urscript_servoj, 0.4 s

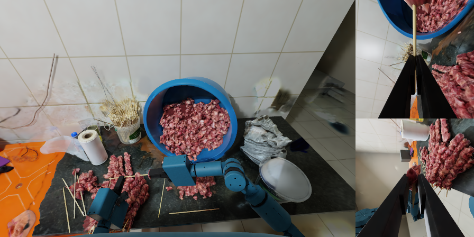R joints 121 -97 44 96 52 -57 -120, 388 90 249, 11 94 -33, -2 -33 -94, 12. L joints -70 -71 159 -110 103 66 -24, 393 227 199, 100 -8 0, -3 -34 -94, 2. Torso joints 317. Base. Camera 60 0 798, 77 -1 -63, 0 -100 1
servoj([2.1130, -1.6967, 0.7632, 1.6715, 0.9123, -0.9986, -2.0906]) # right
rq_move(211) # right
servoj([-1.2293, -1.2447, 2.7803, -1.9213, 1.8057, 1.1568, -0.4211]) # left
rq_move(247) # left
set_torso([0.317])
set_base([0.000, 0.000, 0.0000])

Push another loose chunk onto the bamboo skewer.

rq_move(142) # right
rq_move(255) # left
set_base([0.000, 0.000, 0.0001])
